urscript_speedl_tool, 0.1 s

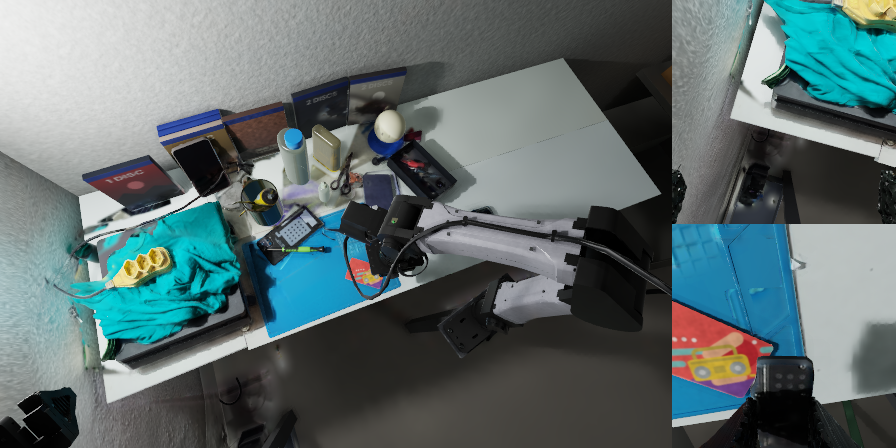R 123 707 152, 8 100 -4, 98 -7 19, 26. L -370 460 -96, -26 89 38, 81 -1 58, 94. Camera 768, 1 94 33, 100 -1 0

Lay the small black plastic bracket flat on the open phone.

speedl(in_tool([0.017, 0.078, -0.006, 0.00, 0.00, 0.00]), a=5) # right
rq_move(193) # right
speedl(in_tool([0.000, 0.000, 0.000, 0.00, 0.00, 0.00]), a=5) # left
rq_move(0) # left
